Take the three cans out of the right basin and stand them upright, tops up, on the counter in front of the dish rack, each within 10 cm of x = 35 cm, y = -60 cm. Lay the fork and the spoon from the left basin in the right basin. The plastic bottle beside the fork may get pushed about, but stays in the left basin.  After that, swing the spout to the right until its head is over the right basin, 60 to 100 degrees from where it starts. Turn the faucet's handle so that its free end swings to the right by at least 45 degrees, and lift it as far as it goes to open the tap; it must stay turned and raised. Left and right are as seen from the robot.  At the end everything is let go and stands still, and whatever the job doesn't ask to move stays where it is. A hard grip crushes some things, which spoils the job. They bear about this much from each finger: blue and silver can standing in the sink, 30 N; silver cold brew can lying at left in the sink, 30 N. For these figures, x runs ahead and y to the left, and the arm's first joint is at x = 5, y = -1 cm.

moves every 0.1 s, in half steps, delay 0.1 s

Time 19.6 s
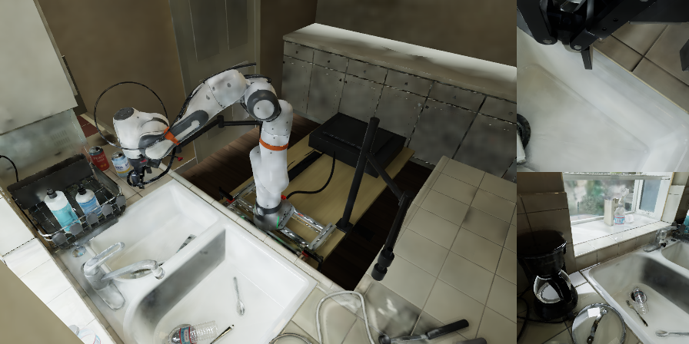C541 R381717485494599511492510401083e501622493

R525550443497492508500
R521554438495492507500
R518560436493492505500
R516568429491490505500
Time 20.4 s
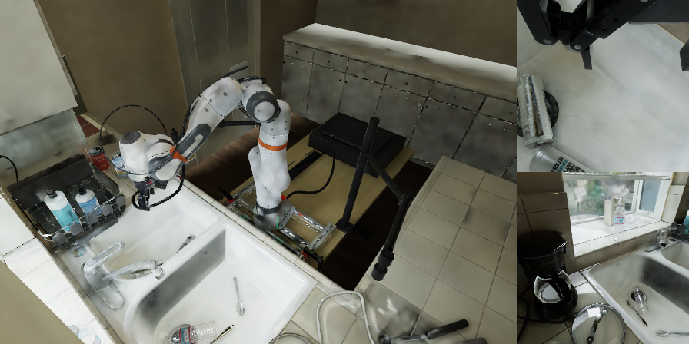C541 R386732468493600506503506400083e498622491

R505564442492490503500
R503568442492488503500
R499570441490488503500
R500576436490488503500
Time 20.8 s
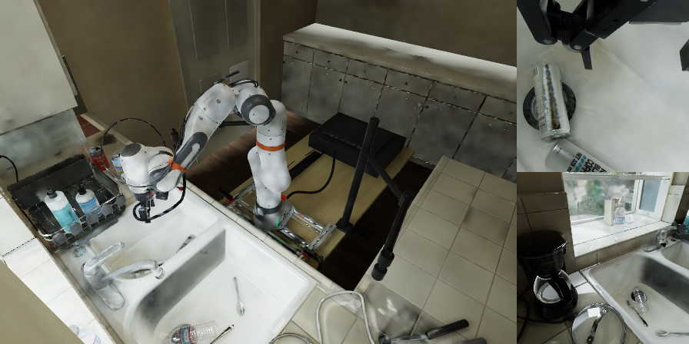C541 R387742459494600502508503400083e492623487

R498564447491490505500
R498568445491490505500
R497570443489488505500
R495576439490488503500
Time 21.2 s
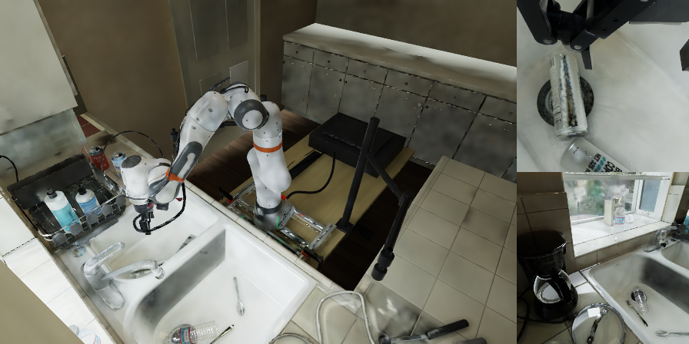C541 R386751451495600498513499401083e486625483

R496564449492490503500
R492566449494490503500
R487568444491488505500
R483570440491488505500
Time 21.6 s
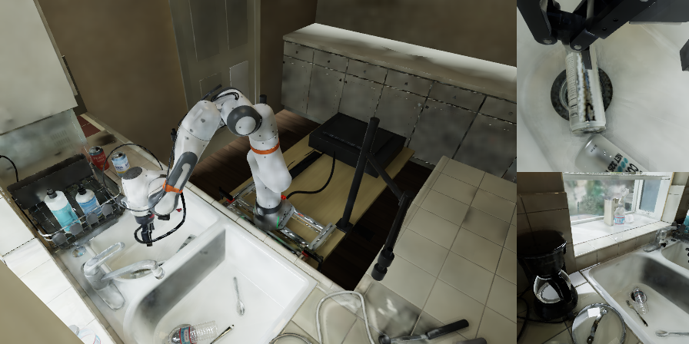C541 R387762444497600493519494402083e480628479

R482562448491490505500
R481558455494492503500
R480550461494492503500
R482542468495494505500
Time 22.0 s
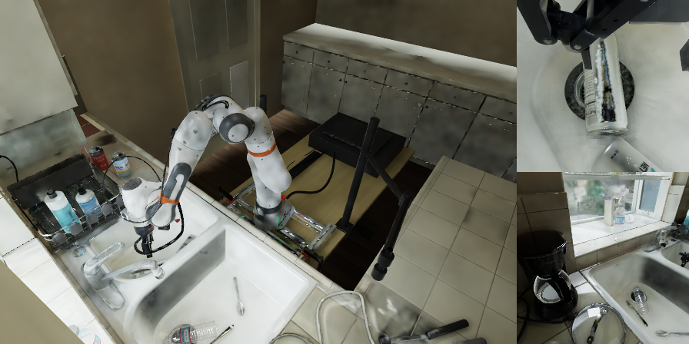C541 R386770437498599490523490403083e474632475

R483536472495494505500
R485530478495496505500
R486524482497496506500
R486520486497498506500
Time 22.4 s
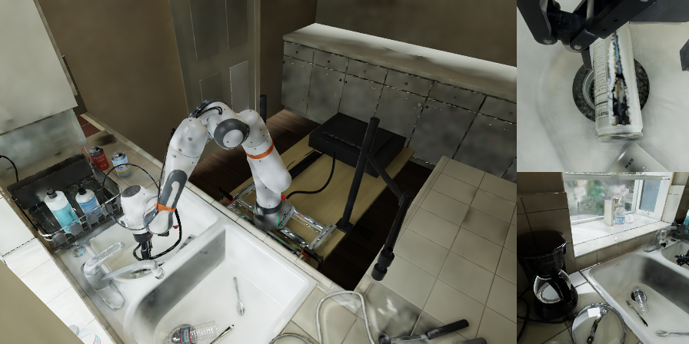C541 R385776432499599487527488404083e469635471

R487518488497498506500
R487516488497498506500
R489516489497498506500
R489514491497498506500
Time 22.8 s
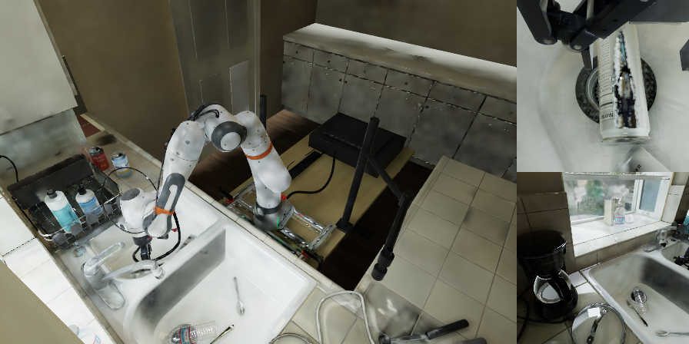C541 R384779430499599486528487405083e466637470

R491508495497500506500
R490504499499500506500
R492502501499500506500
R492500501499500506500
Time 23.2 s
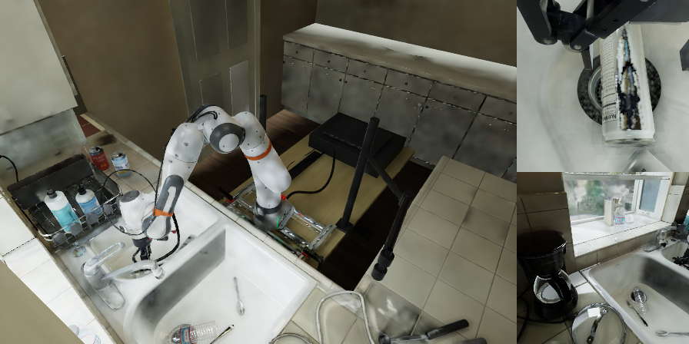C541 R384780429500599486528486405083e465638470

R494500501499500506500
R496500502
hold
R504502502
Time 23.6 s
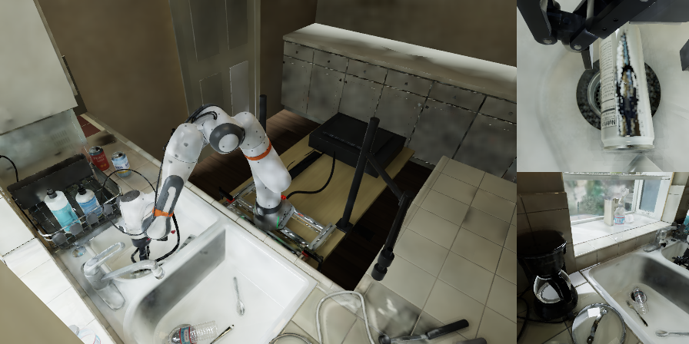C541 R383780429497599485529487405083e465638470

R506500503
R506500503
R506500501
R504498500
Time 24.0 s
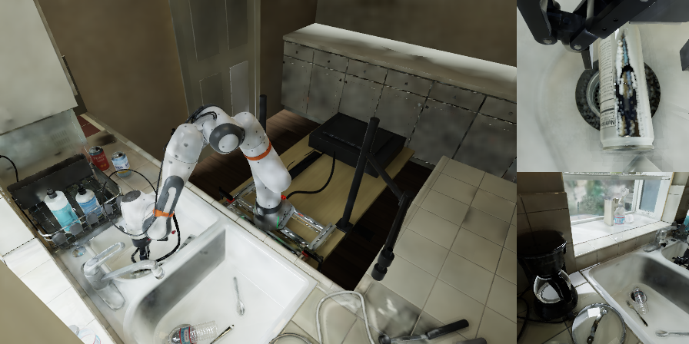C541 R383781429497599485529487405083e465638470

R504496500
R502496500
R502496500
R502496500
R502496500
R502496500
R502496500
R502496500
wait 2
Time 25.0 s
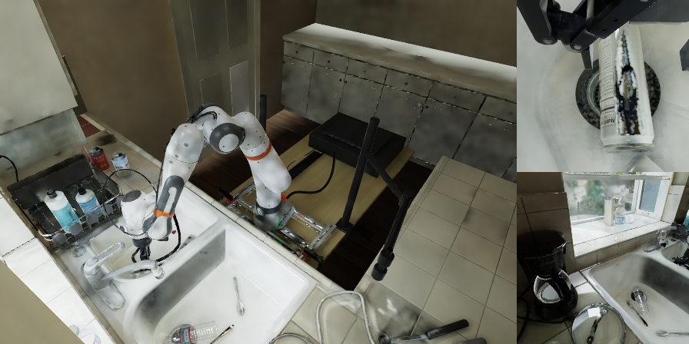C541 R383781430497599485529487405083e465638470

hold
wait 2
R499530490500496500500
R496558481500492500500
R495574475500492500500
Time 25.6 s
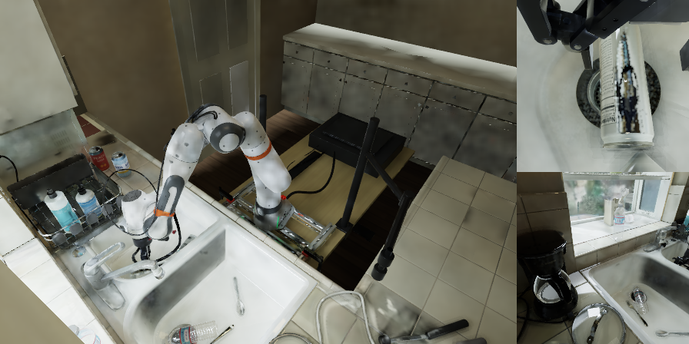C541 R384781429497599485530487405083e465638469

R491588477500494500500
R484594480
R478578483
R474562485
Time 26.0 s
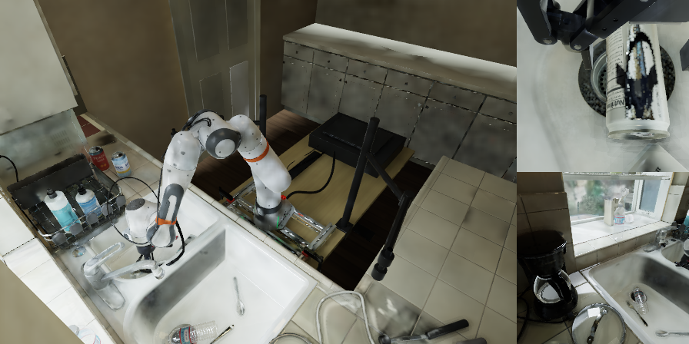C541 R386790427498599485533487406083e461642467

R473542487
R475528489
R477520491
R479518491
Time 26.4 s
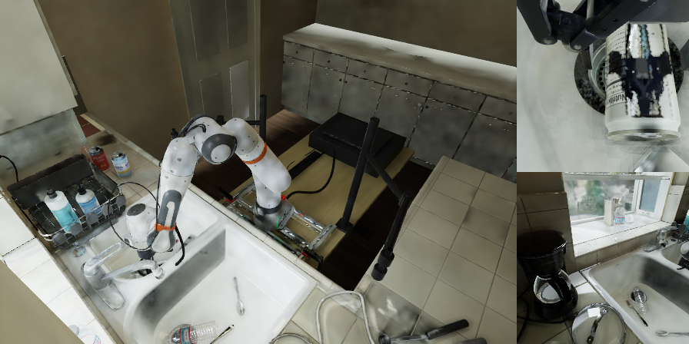C541 R385795426498599485533487406083e458646465

R481518492
R483518492
R483518492500500500474
R483518494500500500474
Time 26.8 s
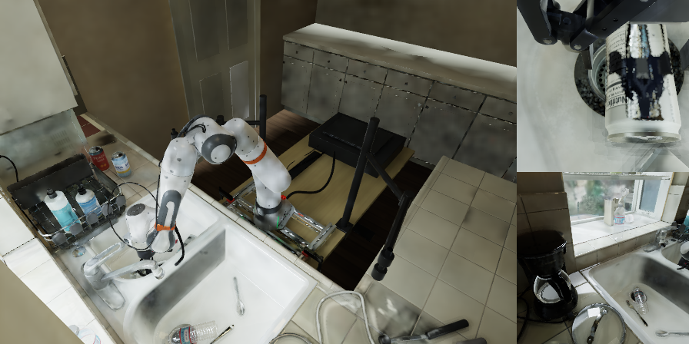C541 R385795426497599485533487406082e457646465

R485516494500500500476
R488514497500500500486
R494508497
R500506500
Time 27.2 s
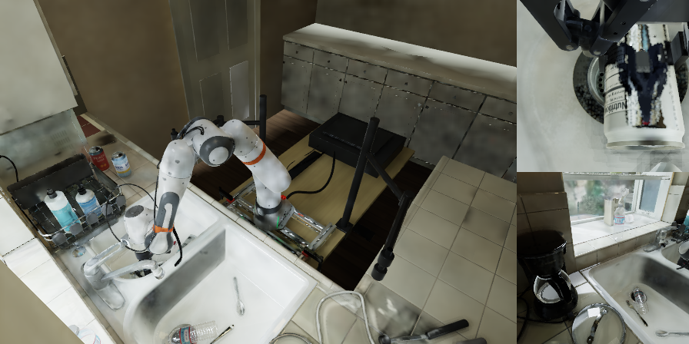C541 R382797425497599485533487406057e456648464

R504506502
R504506502
R504506502
R504506502
R504506502
R504506502
R503490504
R505474507
R507436513
R506396519
R509356527
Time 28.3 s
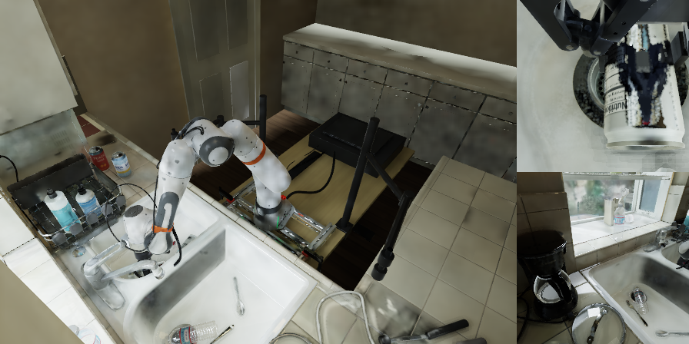C541 R381795425496599484533486406057e457647465

R518328534
R526358533
R535402530
R539448525504502497500
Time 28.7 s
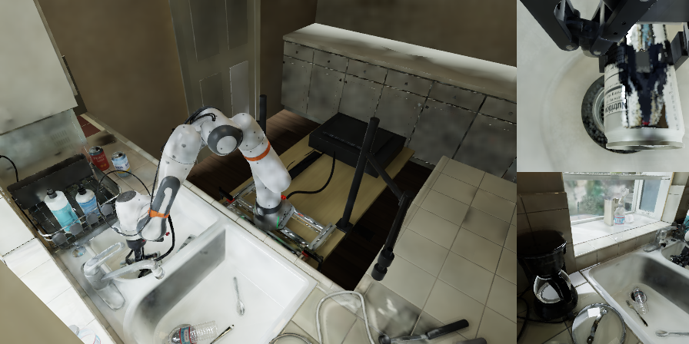C541 R378779426496598483534485407057e463640469

R538478523507502495500
R534488520507502495500
R524486515504502497500
R515482508
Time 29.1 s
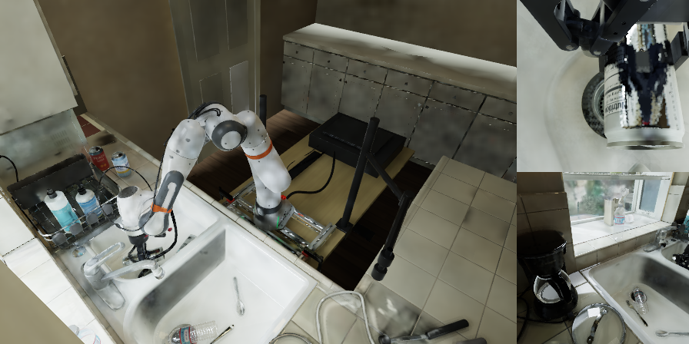C541 R381775428497599484533486407057e467636471

R508482501
R502488500
R498494498
hold
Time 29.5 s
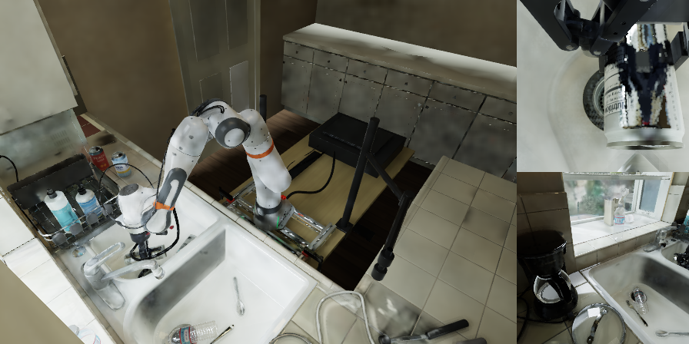C541 R383772429498599485532486406057e470635472

R496506500
R496506500
R496506500
R496506498
R496506498
R496506498
R496506498
R494504497
R494502497
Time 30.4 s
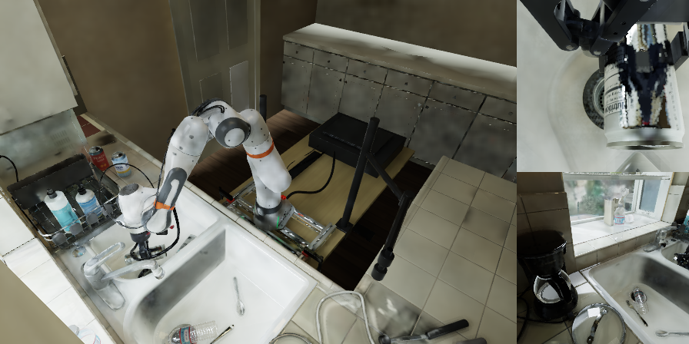C541 R384772429498599485532486406057e470634472

R492500497
R492500497
R492500497
R494500497
R496500498
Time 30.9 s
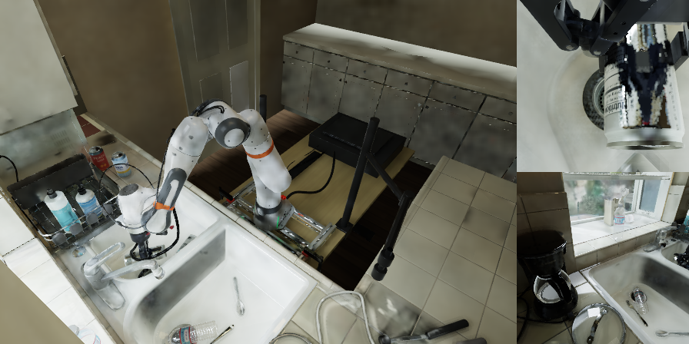C541 R383773429498599485532486406057e470635472

hold
hold
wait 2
R503460523508492499500
R505420543514486498500
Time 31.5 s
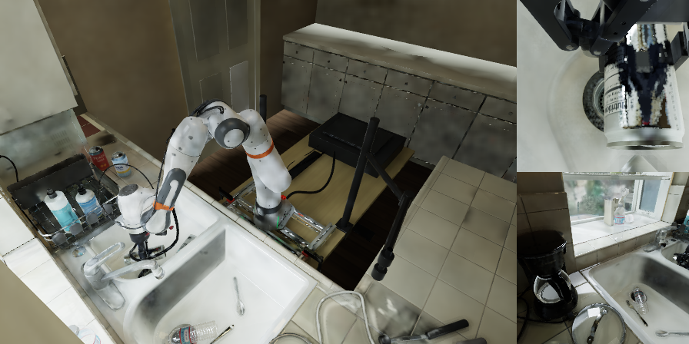C541 R383773429498599485533487406057e470634472

R510406568523480495500
R518404585527478493500
R524420581527480493500
R528436584529478491500
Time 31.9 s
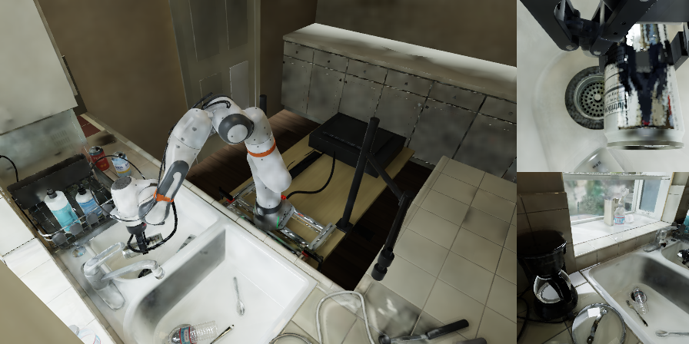C541 R381763438499600496543496410057e474632475

R528444584529476491500
R525454576527478491500
R523450577527476491500
R524446583529474491500
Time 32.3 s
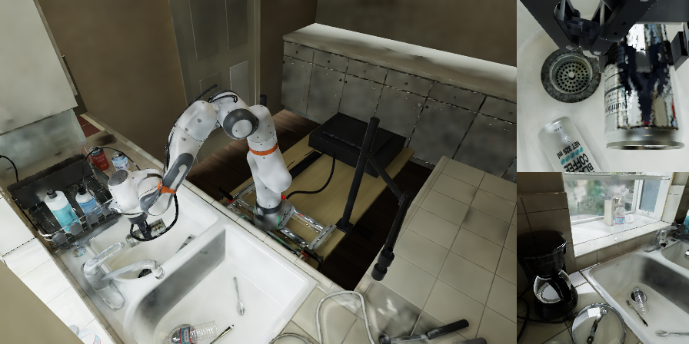C541 R383756449502599510553507416057e478629478

R521450575527476491500
R523446577529474491500
R523444581529472491500
R521448573527476491500
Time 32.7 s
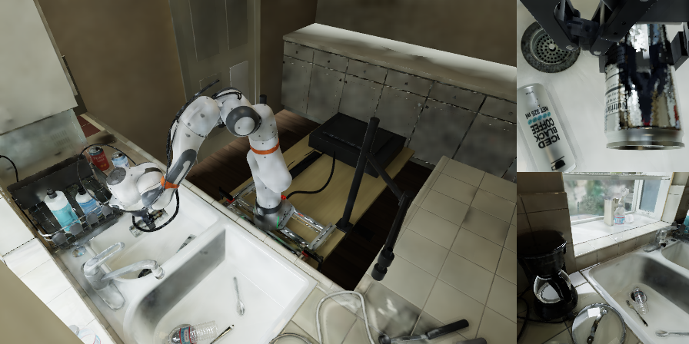C541 R384751460503597525563517425057e480628480

R523446577527474491500
R523444581529472491500
R521450573527476491500
R523448577527474491500
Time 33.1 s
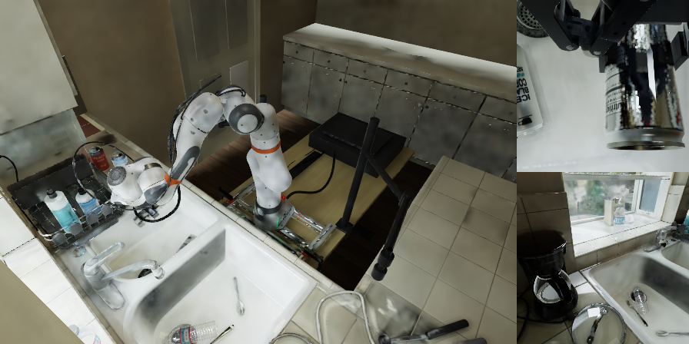C541 R384744471502592539573525437057e483626481

R526448582529472489500
R526454572525476491500
R527454578527474491500
R526450584531472490500
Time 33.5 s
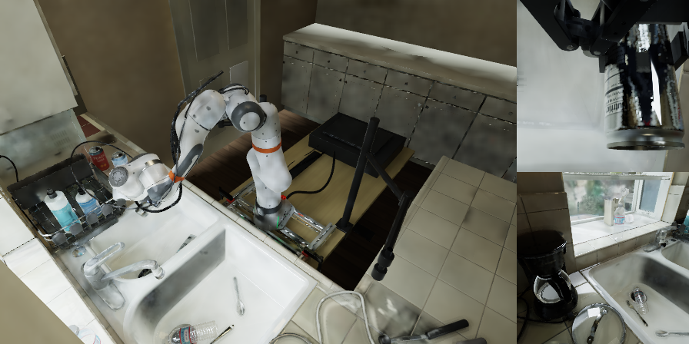C541 R384738482499586552581531450057e485626483

R527456574527476491500
R525456576527476489500
R523452581530474487500
R522458571525478489500
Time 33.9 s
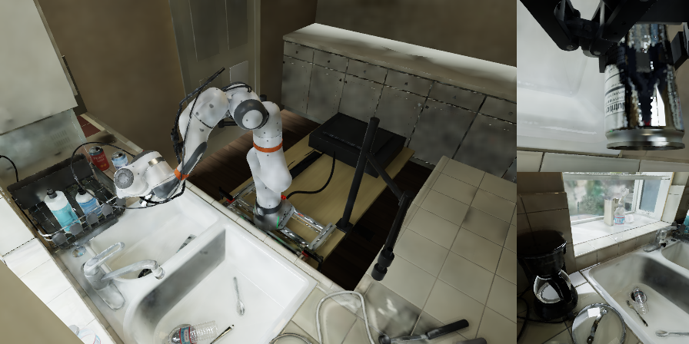C541 R384733492495577564588534466057e487625484

R519458577530478487500
R516456583532476488500
R516462570527480489500
R511462576530478487500
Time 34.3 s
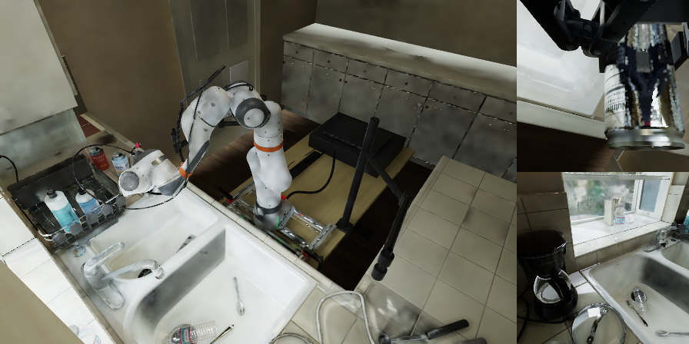C541 R383728503491566574592534482057e489624485

R506458583534476486500
R508466569528482487500
R503466573530482485500
R497466576534480484500
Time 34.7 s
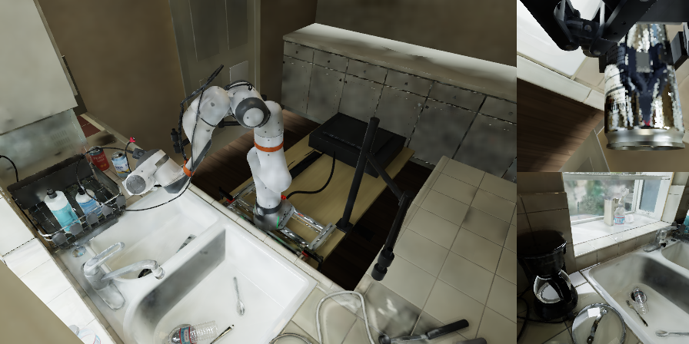C541 R381724512485555582595531497057e489624486

R484464583543476481500
R477470588547478479500
R469480587549478480500
R462488586549480478500
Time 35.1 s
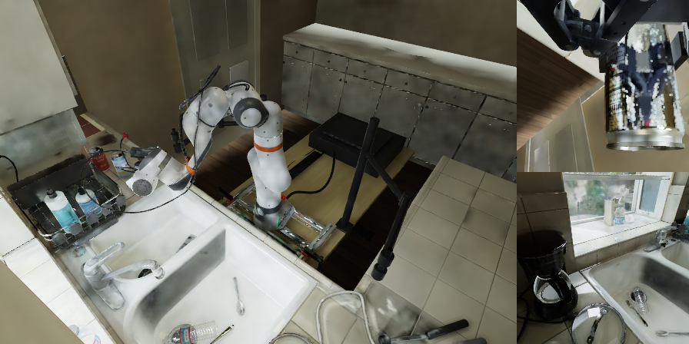C541 R378719522479541589596524511057e488624487

R452502581547482479500
R447514576543484481500
R446516566536486484500
R445524552527490489500
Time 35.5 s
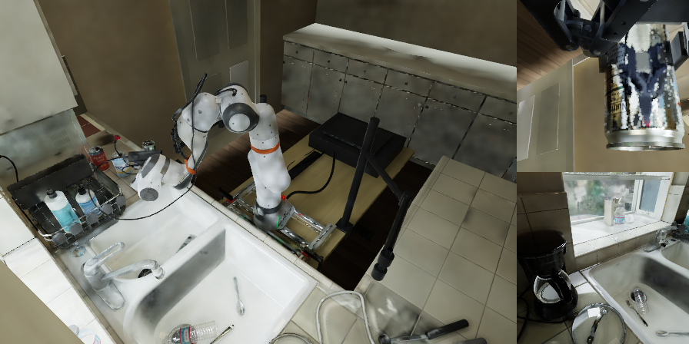C541 R370720535471520594596509528057e479627484

R451526538519492492500
R456528527513496495500
R461526522508496499500
R468522518
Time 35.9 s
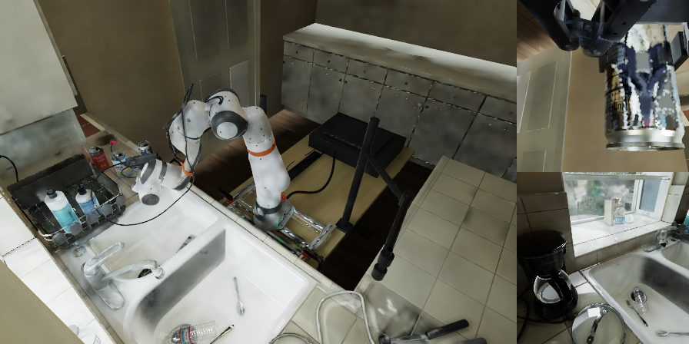C541 R364723540468512594595501532057e471631482

R474520517502498500500
R478518517
R480516516500498500500
R480516516
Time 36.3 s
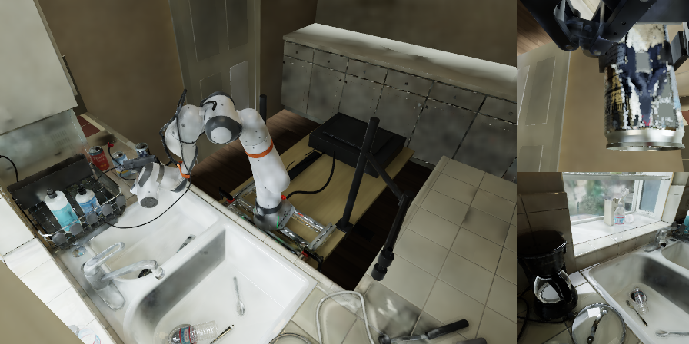C541 R361726541467509594594499533057e466635480

R480516516500496502500
R484514514
R488510513
R493508511
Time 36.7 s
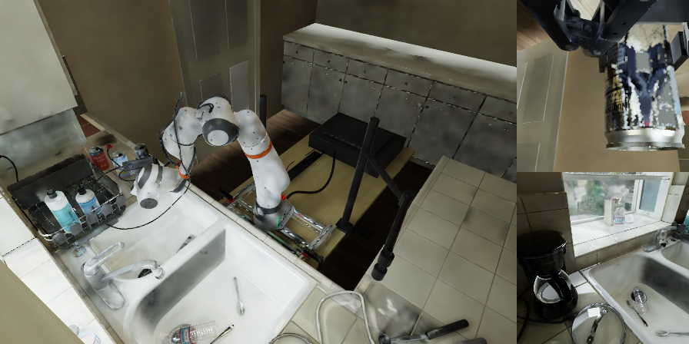C541 R359728542466508594594498534057e464636480

R495504509
R497504508
R499502508
R499502506
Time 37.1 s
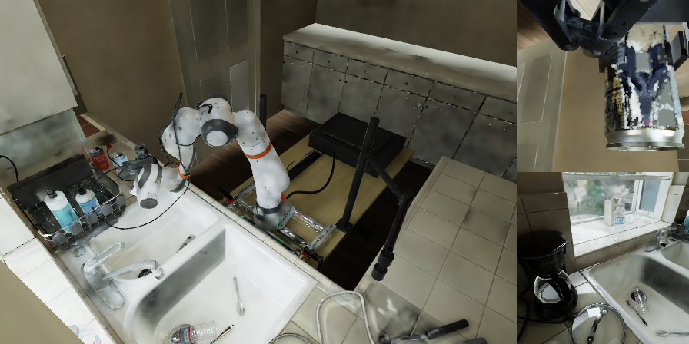C541 R358729543466508594594499534057e463637480

hold
hold
hold
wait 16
R502500498500500498526
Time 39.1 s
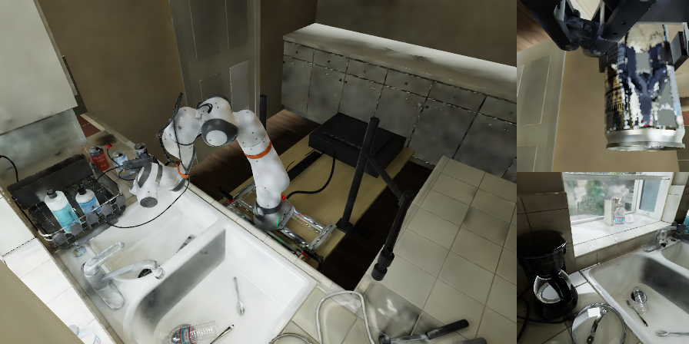C541 R357729543466509593594500535057e463637480

R504500498500500498526
R504500498500500498524
R504496500500502500514
R502494500502502500505
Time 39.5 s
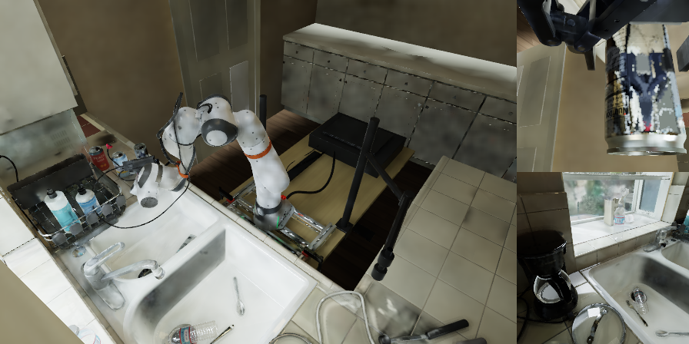C541 R357729543465509593594500535078e463637480

R502494500
R502496500
R502496500
R502496500
R502496500
R502496500
R502496500
R513492473498500498500
R523488444
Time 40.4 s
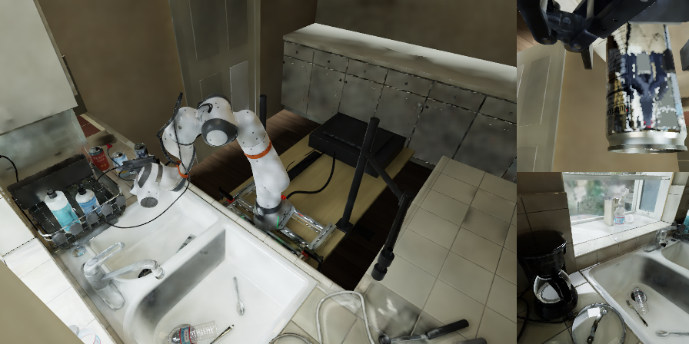C541 R358729543465509593594500535083e464636480

R536484422495500495500
R535484428495500495500
R543490429489498493500
R550496432483496488500
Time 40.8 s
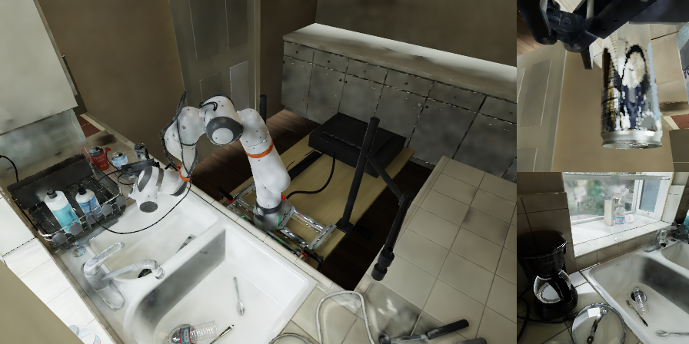C541 R360727533465511593594499535083e468634479

R557500428478494485500
R549500445479494487500
R549508441474492485500
R552516438468490482500
